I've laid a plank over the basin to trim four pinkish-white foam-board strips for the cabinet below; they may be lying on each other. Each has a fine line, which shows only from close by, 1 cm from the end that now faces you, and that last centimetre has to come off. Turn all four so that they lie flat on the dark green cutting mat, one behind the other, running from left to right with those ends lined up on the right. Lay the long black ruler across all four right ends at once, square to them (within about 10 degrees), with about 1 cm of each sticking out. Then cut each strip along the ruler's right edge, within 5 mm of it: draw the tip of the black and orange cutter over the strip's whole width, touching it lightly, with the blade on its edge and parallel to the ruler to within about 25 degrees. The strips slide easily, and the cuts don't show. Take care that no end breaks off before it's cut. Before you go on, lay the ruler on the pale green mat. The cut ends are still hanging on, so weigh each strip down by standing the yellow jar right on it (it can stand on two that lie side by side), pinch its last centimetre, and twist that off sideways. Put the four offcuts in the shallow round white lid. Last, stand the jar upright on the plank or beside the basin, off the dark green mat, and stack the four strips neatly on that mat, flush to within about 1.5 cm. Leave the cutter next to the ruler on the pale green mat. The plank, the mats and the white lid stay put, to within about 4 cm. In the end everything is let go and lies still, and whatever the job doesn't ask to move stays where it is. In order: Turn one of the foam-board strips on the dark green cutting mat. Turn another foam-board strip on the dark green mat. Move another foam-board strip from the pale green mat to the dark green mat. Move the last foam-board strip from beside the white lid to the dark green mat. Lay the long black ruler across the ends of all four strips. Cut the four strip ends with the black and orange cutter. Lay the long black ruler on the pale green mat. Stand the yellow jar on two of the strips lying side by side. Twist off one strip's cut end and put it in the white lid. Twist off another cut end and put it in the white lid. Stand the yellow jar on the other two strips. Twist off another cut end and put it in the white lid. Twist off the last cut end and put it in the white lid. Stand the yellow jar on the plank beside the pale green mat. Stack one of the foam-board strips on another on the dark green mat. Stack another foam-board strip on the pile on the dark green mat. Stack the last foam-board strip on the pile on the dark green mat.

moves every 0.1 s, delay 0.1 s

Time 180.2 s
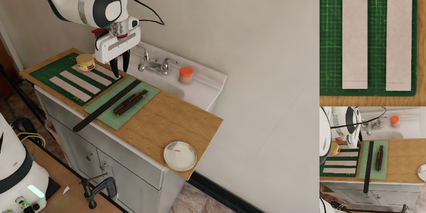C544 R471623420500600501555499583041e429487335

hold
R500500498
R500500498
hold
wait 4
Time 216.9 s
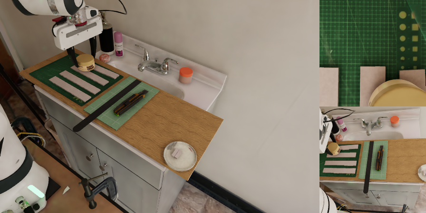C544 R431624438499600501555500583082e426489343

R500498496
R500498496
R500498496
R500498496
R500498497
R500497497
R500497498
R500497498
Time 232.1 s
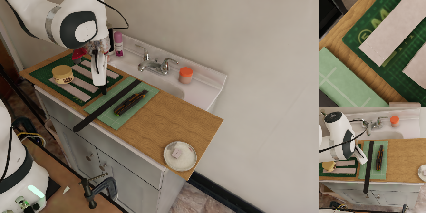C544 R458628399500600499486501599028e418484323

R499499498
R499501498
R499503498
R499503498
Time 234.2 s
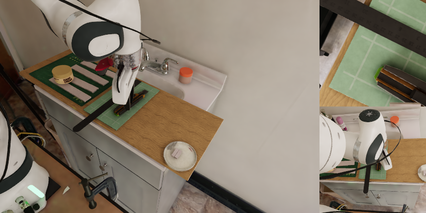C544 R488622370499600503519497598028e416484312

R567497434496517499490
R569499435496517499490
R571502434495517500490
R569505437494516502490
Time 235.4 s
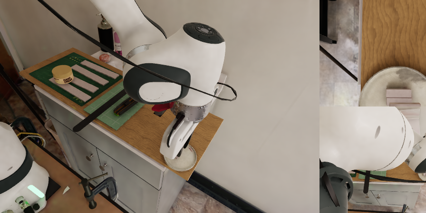C544 R525625333500600502555498584028e434486317

R513517493
R512514494
R511512495
R510510495
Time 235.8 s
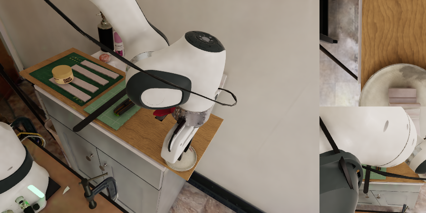C544 R526627332500600501555499584028e437486318

R510509496
R510508496
R510507496
R510507496
R510507496
R509507496
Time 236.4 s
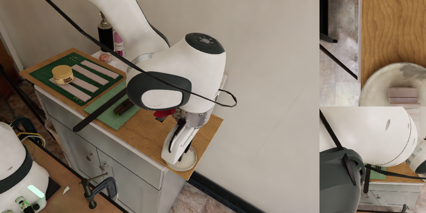C544 R526628332500600501555499584028e438487319

R507506497
R504504498
hold
hold
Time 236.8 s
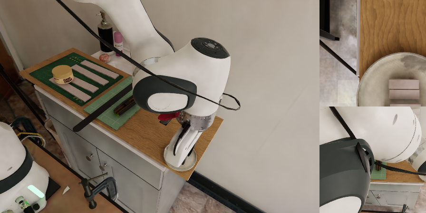C544 R528630331499600499555501584028e441488321

R499497501
R498497501
R498497501
R498497501
R498497501
R498497500
R498497500
R498497500
R498497500501500500514
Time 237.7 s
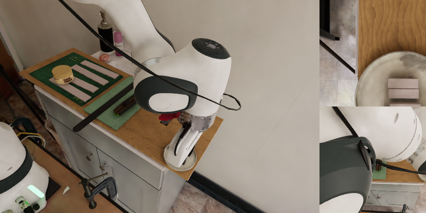C544 R529630331500600499555501584028e442488321

R498497500501500500513
R497498500500500500508
R497499500
R496500500
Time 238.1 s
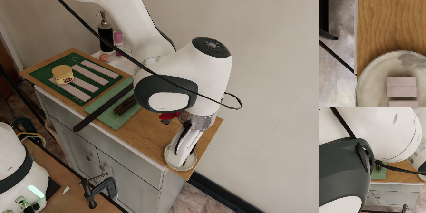C544 R529629331500600500555500583040e441488321

R496501500
R496493500
R497484501
R484477510
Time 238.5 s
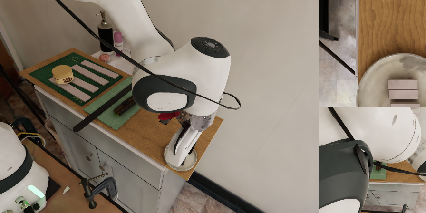C544 R528629332500600500555500583040e440487320

R470472519
R450479533
R435486543
R425493549
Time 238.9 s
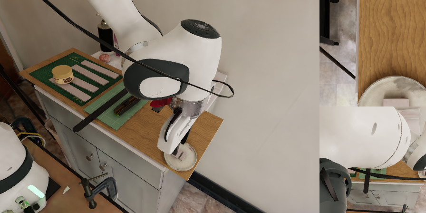C544 R518623339499600501555500584040e429485316

R422497549
R424498548
R427498547
R429497547
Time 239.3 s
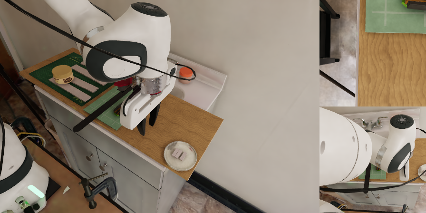C544 R495623354498600500554501584040e416484311

R429497548
R428496550
R427496551
R429496550
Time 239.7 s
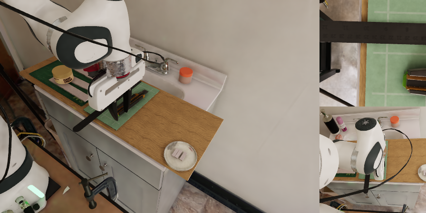C544 R473623368500600499553501585040e407485307

R431496549
R444496541501503500500
R455496533501503501500
R469497523501503501500
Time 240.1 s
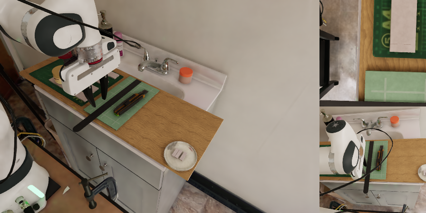C544 R455623380501600499554500584040e404485304

R478496518
R484496515
R487496513
R490496512
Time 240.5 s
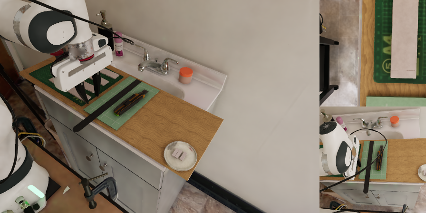C544 R451624382501600499554500584040e404485304

R491496511
R492496511
R492496511
R493496511
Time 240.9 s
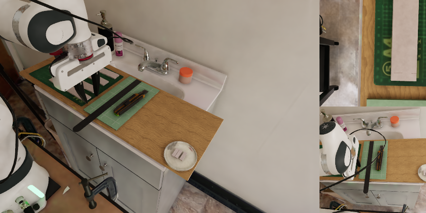C544 R450624383501600499554500584040e404485304

R494496510
R496497507
R498499503
hold
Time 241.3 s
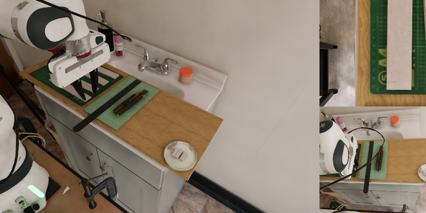C544 R449622385500600500555500583040e404485303

hold
R501502499
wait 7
R498506502
R494511505
R493516507
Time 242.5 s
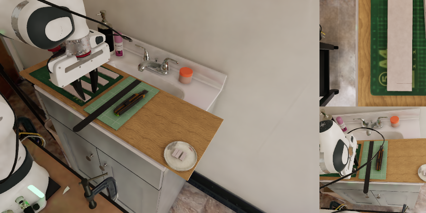C544 R448623385500600500556500583040e405485304

R492519509
R492519509
R493517508
R495513507
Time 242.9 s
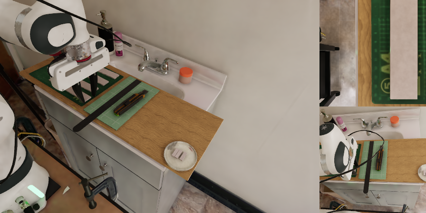C544 R447627385499600499556501583040e408484309

R496510507
R498507506
R498505506
R499503506
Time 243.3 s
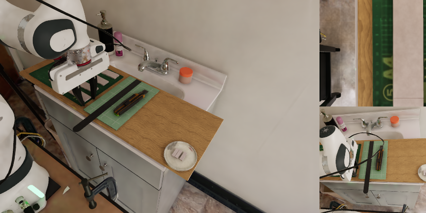C544 R446631386498600499556502583040e410484313

R499502506
R499501506
R499501506
R499501506
